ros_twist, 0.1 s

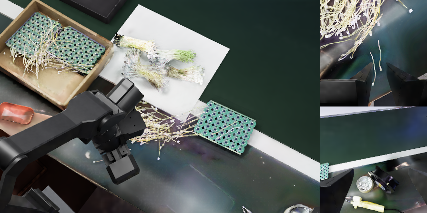R 354 -232 284, 78 -1 -63, -1 -100 1, 86. L 230 235 41, 8 -4 -100, -33 -94 1, 20. Camera 76 -55 975, 30 28 -91, 69 -73 0

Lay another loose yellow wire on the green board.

right_twist: {linear: {x: 0.000, y: 0.000, z: 0.000}, angular: {x: 0.00, y: 0.00, z: 0.00}}
right_gripper: {position: 0.086}
left_twist: {linear: {x: 0.020, y: -0.014, z: -0.043}, angular: {x: 0.01, y: 0.00, z: -0.04}}
left_gripper: {position: 0.016}
